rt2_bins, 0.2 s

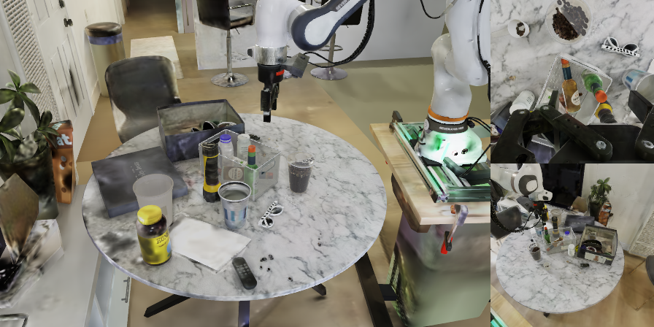R 579 95 282, -3 2 -100, 23 97 2, 88. Camera 631 1159 797, 2 -84 -54, -100 -2 0

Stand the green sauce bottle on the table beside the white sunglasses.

0 142 137 112 128 126 128 0
